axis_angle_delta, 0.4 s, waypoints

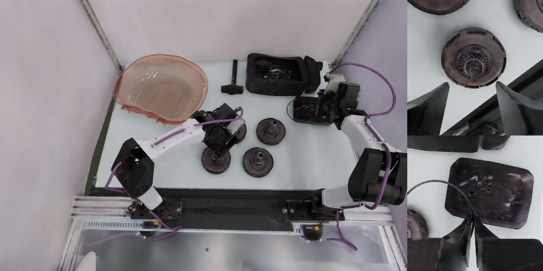R 398 -348 137, 78 3 -62, 4 -100 0, 4. L 221 66 118, 22 -24 -95, -73 -68 0, 65. Camera -156 64 950, 46 6 -88, 2 -100 -6

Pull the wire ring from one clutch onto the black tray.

right position: 3.6 -6.5 -0.9; rotation: 0.00 -0.24 -0.97 10.5; gripper: 0.0
left gripper: 6.6
